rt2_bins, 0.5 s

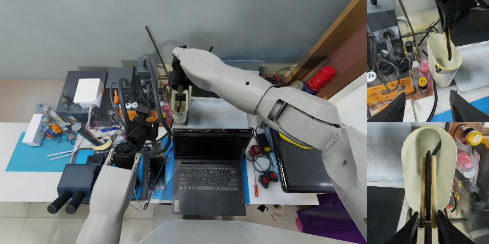R 660 72 228, 10 1 -100, -3 100 1, 21. L 481 178 273, 85 -24 -47, -27 -96 1, 50. Base. Head 0 64. Camera 160 58 918, 43 -1 -90, 2 -100 2

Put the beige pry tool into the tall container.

0 120 129 47 129 131 124 244 128 128 128 128 128 128 115 128 128 128 128 128
